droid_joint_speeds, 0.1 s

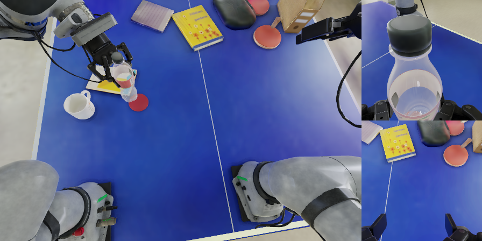R joints -6 -64 -5 -160 -1 123 -11, 344 -386 394, 47 -2 -88, 2 -100 3, 90. L joints -113 -57 96 -121 11 100 105, 383 132 210, -62 -49 -62, -65 76 5, 62. Camera 57 19 706, 31 -10 -95, -13 -99 7

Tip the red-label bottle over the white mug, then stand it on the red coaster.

[0.00, 0.00, 0.00, 0.00, 0.00, 0.00, 0.00, 0.00, -0.10, -0.14, 0.17, 0.00, 0.17, 0.11, -0.01, 0.75]
